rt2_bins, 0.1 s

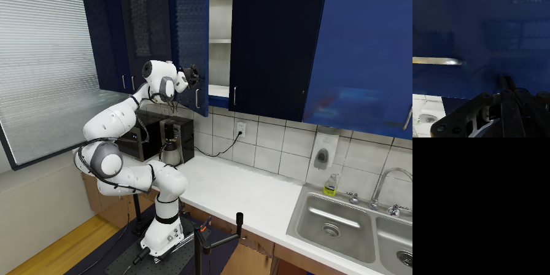R 371 37 968, 97 -15 -20, 20 -4 98, 1. Camera -631 -622 1138, 78 49 -39, 53 -85 0

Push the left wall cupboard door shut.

0 143 122 128 128 129 130 255
